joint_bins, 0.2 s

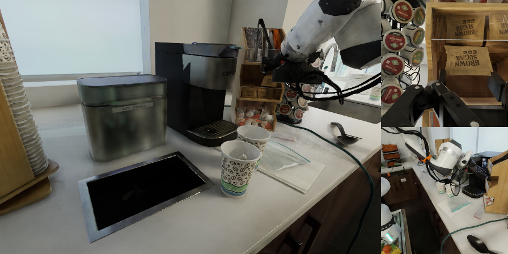R joints -37 3 24 -123 -96 156 110, 661 -181 237, 64 -55 -53, 65 76 0, 58. Camera 257 490 321, 73 -54 -41, -57 -82 5

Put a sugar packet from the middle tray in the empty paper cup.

129 120 128 121 145 131 115 139
